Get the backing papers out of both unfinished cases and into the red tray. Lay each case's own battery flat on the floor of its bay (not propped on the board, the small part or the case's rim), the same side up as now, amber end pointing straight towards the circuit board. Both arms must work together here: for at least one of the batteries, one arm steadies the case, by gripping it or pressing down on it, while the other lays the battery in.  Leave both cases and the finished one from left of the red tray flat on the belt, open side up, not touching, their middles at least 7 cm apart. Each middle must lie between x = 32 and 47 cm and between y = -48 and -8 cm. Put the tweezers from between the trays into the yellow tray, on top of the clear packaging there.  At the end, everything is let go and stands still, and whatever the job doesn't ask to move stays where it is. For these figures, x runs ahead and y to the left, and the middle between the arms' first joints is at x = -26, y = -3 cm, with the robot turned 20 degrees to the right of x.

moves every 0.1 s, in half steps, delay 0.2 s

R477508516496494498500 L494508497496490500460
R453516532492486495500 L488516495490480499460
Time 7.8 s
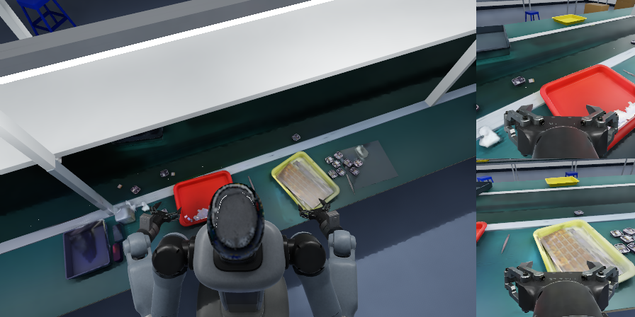C560 R577809369477557579596503526103e580762221 L415811365521559578597499475104e431774222

R436512543493482493500e587520560 L490516495488478497460e501490492
R438512543491482493500e592514568 L490514497490478497478e444452475
R434514538490482495500 L491520491488480499490
R438514541492482495500 L493526485486480499500
R438518539491482493500e646448617 L493522487486480499500e404434496
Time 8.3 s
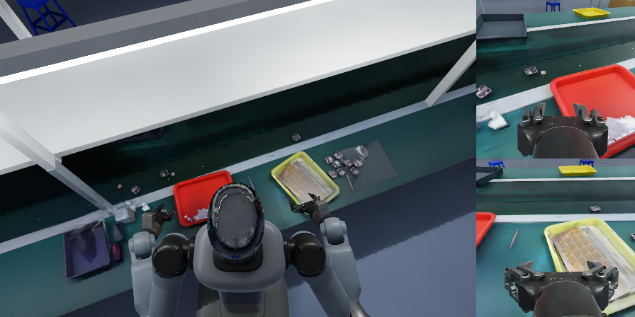C560 R565813376471564571593502537103e596765234 L411815364507564576600496494056e428770220

R441522535489482491500e647432637 L493522489486480499500e409446508
R439522531491482491500 L493520489486480499500
R439520533491482493500 L493520491488478497500
R439520533491492493500e561464652 L493518493488478497500e454498526
R443520535491500491500e539476650 L492518495488478499500e453504532
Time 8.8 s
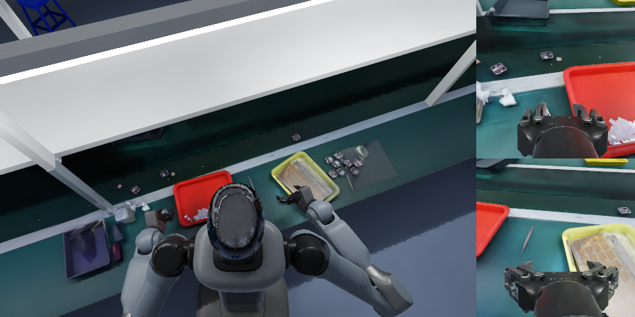C560 R549817385464572560587501550103e623758263 L408820362493573568599495515054e408759221

R437518529491506493460 L490516497490480499500
R437514533492510495460 L492516497490480497500
R431514530492510495460 L488518495488478497500e479530536
R433516530492510495460 L488518497488478499500e476532540
R437514527494510495460 L488516499490480499500
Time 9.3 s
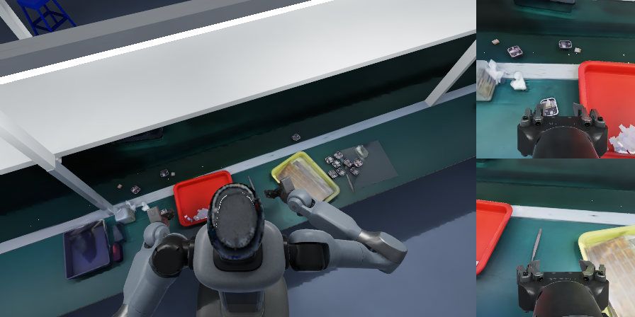C560 R534823393471579554589502546070e628758297 L405825360481580557593496536054e402763228

R448512524494508495465 L494514499492484499500
R454512516494506497480e462524565 L494512497494486499500e469504529
R477504514498504498492 L498508500496492498500e450478526
R481504508498504498500 L494506497496496500500
R481506508e485496539 L496510496496494500500
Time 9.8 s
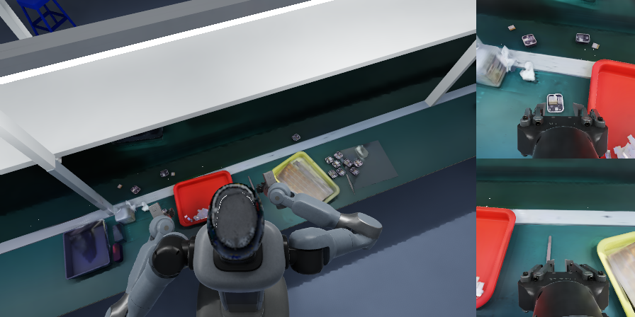C560 R521826397477583552592501539019e618767318 L402828359474584547587499550054e397769236

R477508506498502500500e488486545 L498508498496492500500e462482525
R489504509498504498500 L498506500498494498500e447470530
R487504507 L496504500498498500500
R488504505498502500500e493484534 L496508496496496500500
R490504505e497474540 L498504498e462476527
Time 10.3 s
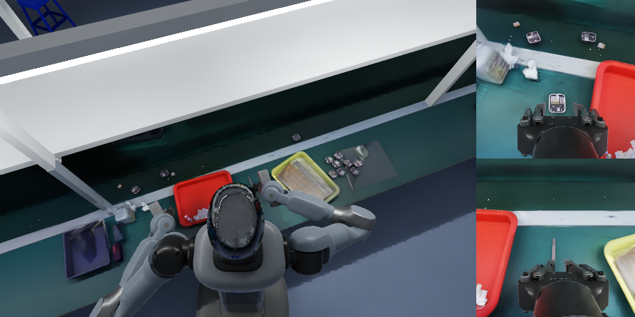C560 R516828399480584551593501536018e615767326 L401829359472585544584500554054e388765242

R493500509500502498500 L498504500498496500500e453466530
R494504505 L496506496
R492504501498502498500e495478530 L498504498
Re500476526 Le487490511
R501496506 Le487490511
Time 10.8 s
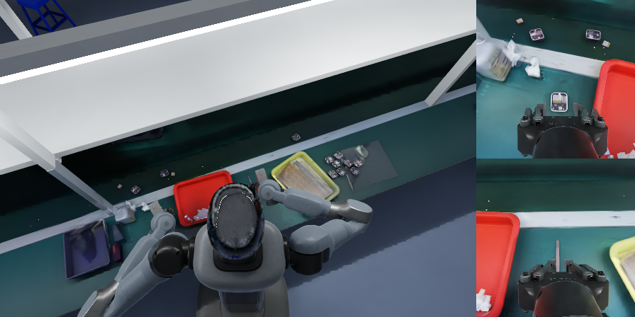C560 R513829400481585550594501534018e613765331 L401830358471586541582501557054e382761246

hold
L502504498
hold
hold
hold
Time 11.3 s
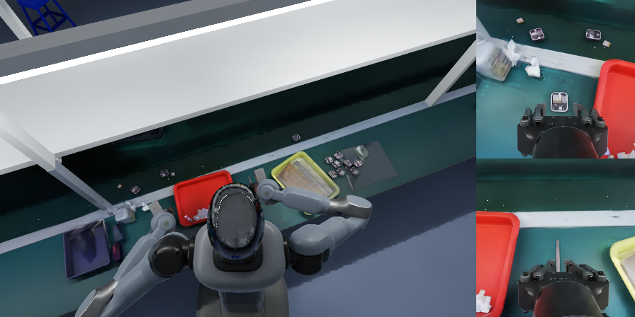C560 R513829400482585550594500534018e613763335 L401831358471586541582501557054e381760247

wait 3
R495518508 L498512504
R493532513 L495522508
R491538513 L491524509
R495524506e498484518 L494514505e487492515
R496518504e500476522 L496510504e485488513
R497514510 L498510502
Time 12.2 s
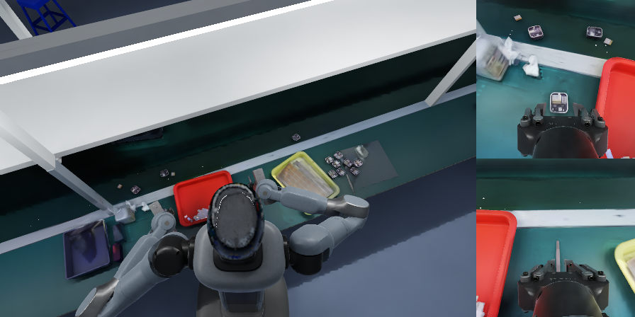C560 R512834402482585550594500534018e611764336 L400834360471586541582500557054e380760248

R497516510 L498510502
R495514506 L498506504
R496512504e497488512 L498506504
R494514501e499486516 L498506504
R495508506 L498504502
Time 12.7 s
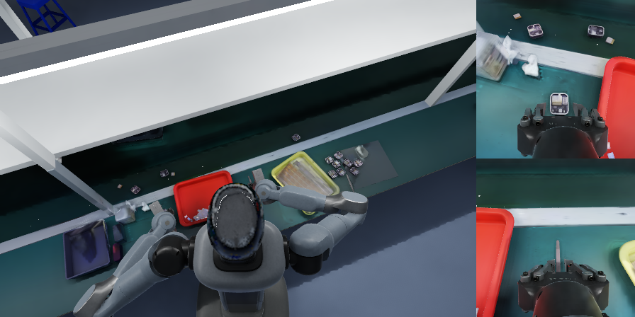C560 R512838404482585550594500534018e610761339 L399836360471586541582501557054e378759250

R496508504 L498506502
R496508504 L498508502
R496506502500500502482 L498506502500502500476
R498504498500500502482e501492506 L500502500500502500476
R498502496500500500489e501492506 L498500498500500502483
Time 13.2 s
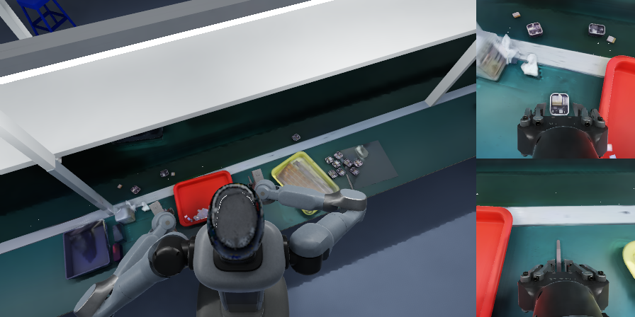C560 R511840405482585550594500534015e610760341 L399838361471586541583500556051e378760250

R500502496500500500493 L498500498500500502493
R498502498500500500493 L500500500500500500493
R498502498500500500493 L500500500498500500493
R498502498
hold
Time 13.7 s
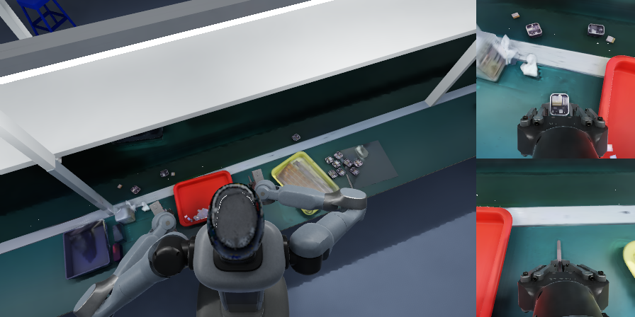C560 R511840405482585550594500533007e610759341 L399838361471586541583501556038e378759250

hold
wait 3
R500492498 L500470500
R500484498 L500440500
R506470501 L507424513
R513458509 L512428519
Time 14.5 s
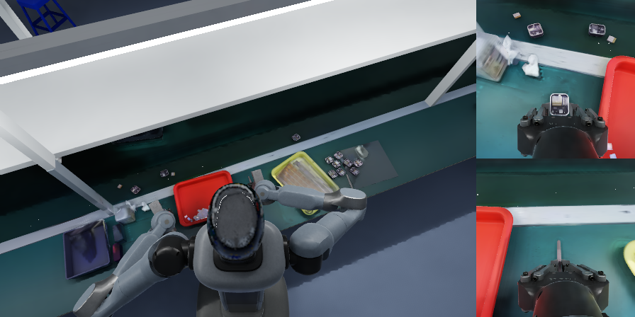C560 R511840404482585550594500533007e610759341 L399835361471587540583502556038e377759252

R519452512 L522446542504508500490e461476559
R521452510e522460502 L531464559504514500490e449468584
R527456512e526456498 L535486563502514500490
R531462513 L535496563500512500490
R539474509 L535498565500512500490e480504587
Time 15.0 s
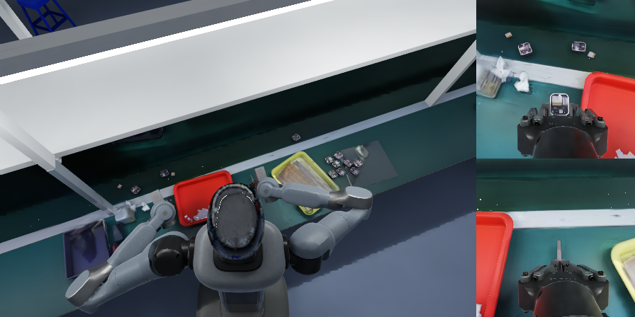C560 R515832404482585549594501533007e614754341 L404822369474587543586501551038e370755263

R541478510 L534498567502512500490e489510581
R543482510 L532498567502512500490
R543484512 L535500565500512500490
R545486512e528462476 L536498567502512500504
R545486512e526460478 L536500567502512500500e510518569
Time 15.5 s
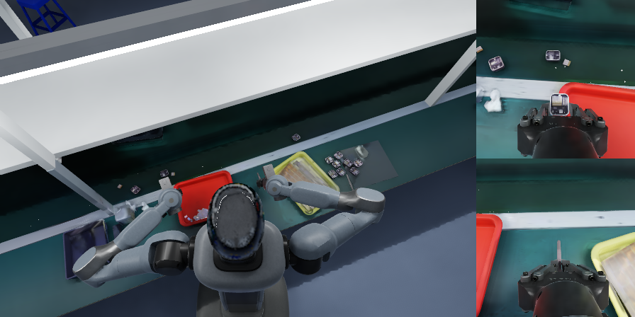C560 R524828404482585549594501534007e620747335 L413822385479587545591501541038e368760283

R545488512 L535500565500512500490e504504573
R545488510 L532498567500512500490
R545488510 L536498567500512498490
R545488510 L535500565500510500490e517510564
R545490510 L535500565502510500490e512498565
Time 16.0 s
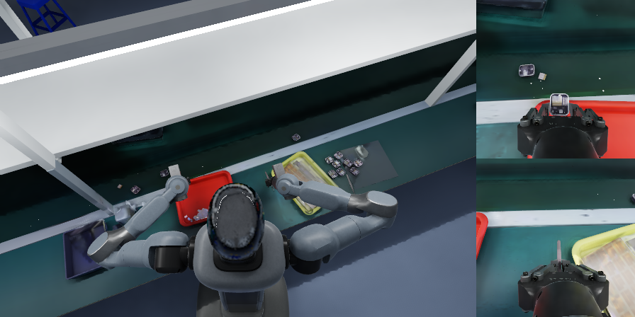C560 R535827405482585549594501534007e627740329 L423822401484587547596501529038e373767299

R547490510 L535500565502512500490
R549490510 L535500565500512500504
R549488510e516468473 L535500565500512500490e519496562
R547488510e514468473 L536500567500512500493e515484563
R547488514 L533500565500512500493
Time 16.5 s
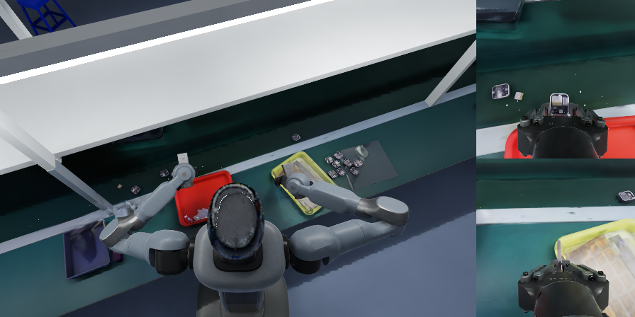C560 R545826406481585549594501534007e631735321 L432823417490587549598501519038e378770314

R549490512 L536500565500512500493
R549492510 L533500565500510500490e521484558
R549494510 L535502565500510500490e517474560
R547496510 L530502567502512500490
R549500510 L535510565500512500504
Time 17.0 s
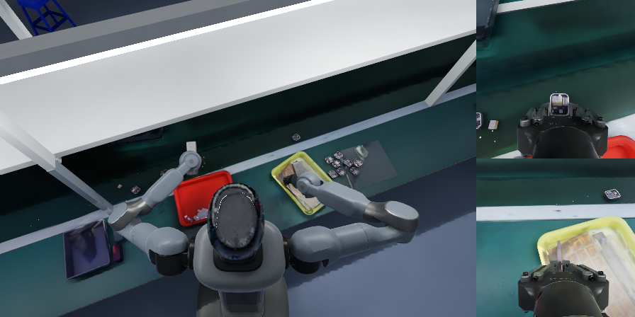C560 R556826407481585549594501534007e634729314 L442823432495587550600501508038e384768329

R547504510 L531516563500512500500e517458560
R547510510 L531520563500512502490e517454560
R545514508 L525522562500510502490
R543516508 L529526561500510500490
R540516507 L522528552500510500504
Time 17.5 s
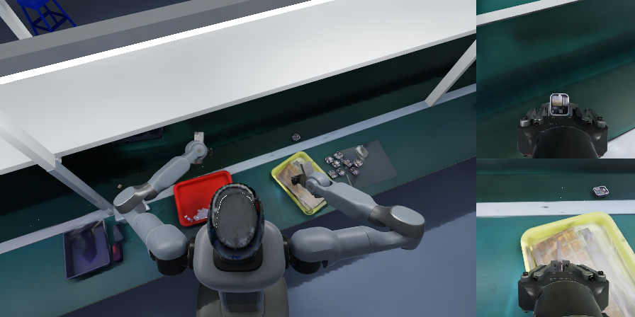C560 R566828408481585550594501534007e636727309 L451826448502587550600501496038e389760342

R530510507 L513522535500506502500
R520506506 L508518529500504502490
R513502507 L514516527500506500490e514468529
R512502505 L512514525500506500504e512464529
R510502505 L506508523
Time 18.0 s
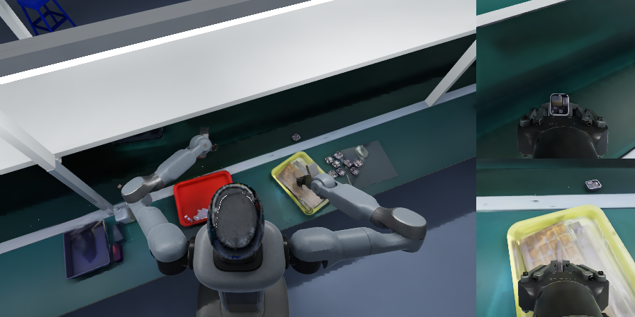C560 R573832408482585550594501534007e636726307 L457832458506587550599500488038e395756351

R508500505 L507508517502502500490
R507498507 L507508513e508474519
R505500506 L505508510500502500504e506464521
R503502506 L501506508
R502502504 L501508506500500500490
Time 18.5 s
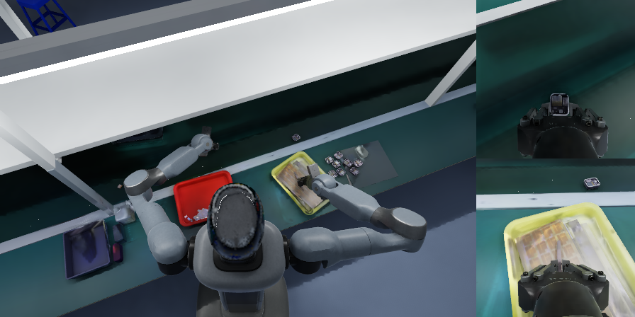C560 R574833408482585550594501533007e636726307 L459835462507587550599500485038e397750356

R501500506 L504512502
R501500506e499492508 L506510503502500500504e505472514
R501498506500500500517e499490506 L504508500500500500517e503470512
R503492508502500500517 L500498502500502502516
R501490508502500500515 L502498500500500500513
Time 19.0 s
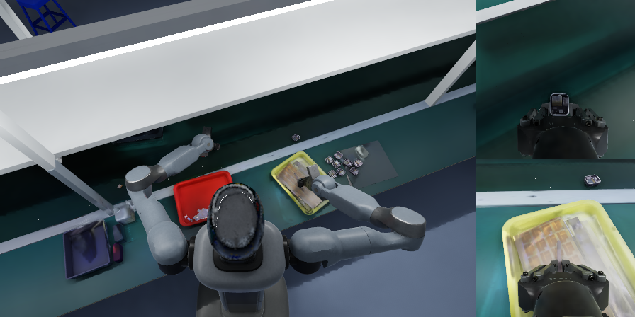C560 R574835408482585549594501533008e636726308 L459837463507586550599500485039e398746358

R501492506502500500506
R501492506 L504500500
R502494504
R502496504
R500496504
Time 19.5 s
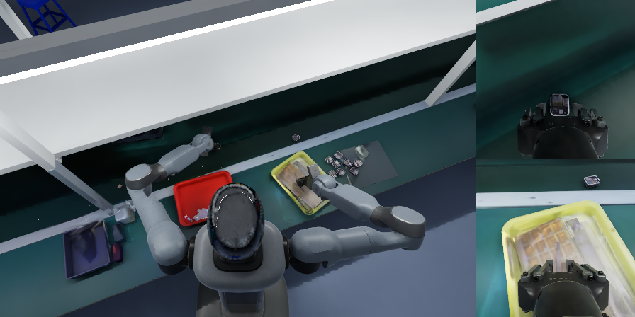C560 R574835408482585550594501533024e636726308 L459837463507587550599501485053e398744359

hold
hold
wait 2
R500472500 L500472498
R500442500 L498446498
R491424507 L481442488502496500500
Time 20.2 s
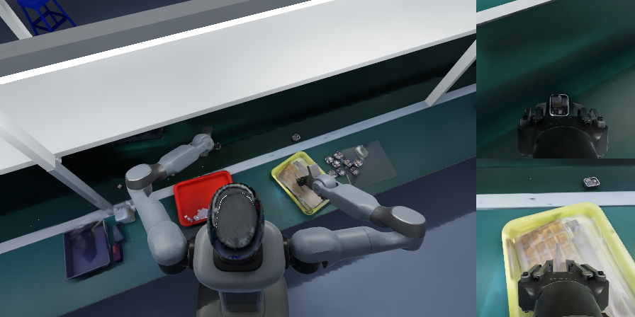C560 R574834409482585550594501534024e636725308 L459837463507587549599501485053e398743359

R483428511 L464458475500492500500e461460483
R462448521504488504528 L451484460498490500505e458464476
R447466532507478507528 L447488461500488502505
R441490535507476507521 L448500455500488502500
R442502539507478507506 L452500456500488500500
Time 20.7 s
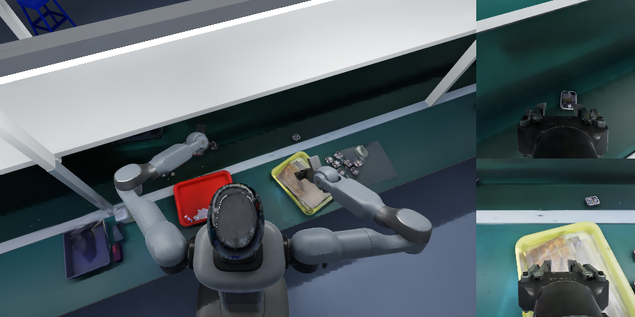C560 R569819412477583550592502539038e636723306 L451828457503587550600500492055e390737355

R440510539507480509500 L450502453498488500500
R443514537505480508500 L450500455498488500500e465484467
R443516535505478506500 L449500457498488500500e467484465
R443514537505480506500 L447498457498488500500
R443514535505480506500 L447498457500488500500
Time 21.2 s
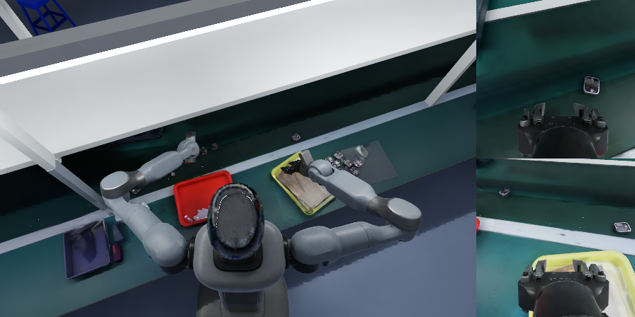C560 R553818421461578550582504557051e634727317 L437828447497587549600500504057e381735346

R443514535505480506500 L450500455500488500500
R445516535505480506500 L450502455498488500500
R445516537505480506500 L450502455498488500500
R445516537505480506500 L448500455498486500500
R445514537505480506500 L448500453498488500500
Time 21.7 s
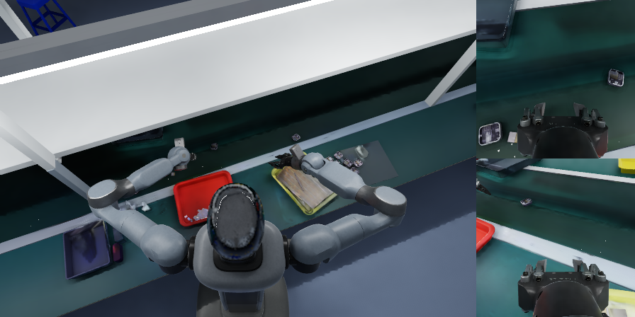C560 R537820431447571546569505572051e628731330 L423828437492588548599500516057e373733336

R445516537505480506500 L447500457498488500500
R444516539508480505500 L448502455498486500500
R447516538508480505500e456536546 L448502455498486500500
R447516538505480506500e454540544 L448502455498488500500e480502450
R451514538505482506500 L449504461498488502500e484504456
